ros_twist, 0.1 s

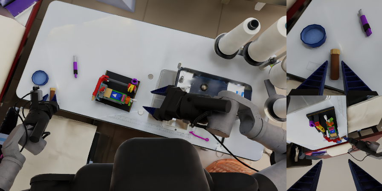R 289 -23 285, 22 68 -70, -87 45 17, 63. L 354 429 26, 75 -1 -66, -2 -100 0, 34. Camera 145 -1 1159, 18 0 -98, 0 -100 0

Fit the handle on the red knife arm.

right_twist: {linear: {x: 0.000, y: 0.000, z: 0.000}, angular: {x: 0.00, y: 0.00, z: 0.00}}
right_gripper: {position: 0.063}
left_twist: {linear: {x: 0.014, y: 0.004, z: -0.013}, angular: {x: 0.00, y: 0.00, z: 0.00}}
left_gripper: {position: 0.035}
